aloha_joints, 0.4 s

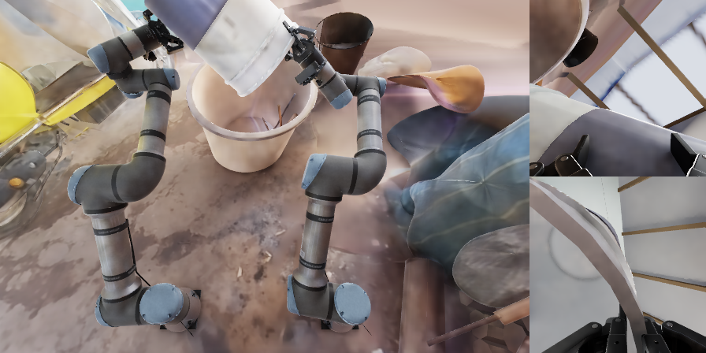R joints 80 -42 36 -243 -43 341, 720 -100 704, 36 68 64, -17 -63 76, 9. L joints 92 -46 34 -173 -141 -141, 838 259 673, 66 -75 6, 51 51 69, 88. Camera -88 -49 1058, 56 2 -83, 0 -100 -2
[1.605, -0.809, 0.588, -3.019, -2.456, -2.456, 1.00, 1.390, -0.740, 0.623, -4.238, -0.752, 5.956, 0.10]

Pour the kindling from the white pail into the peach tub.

[1.569, -0.896, 0.618, -2.900, -2.413, -2.333, 1.00, 1.365, -0.710, 0.600, -4.340, -0.824, 6.080, 0.00]
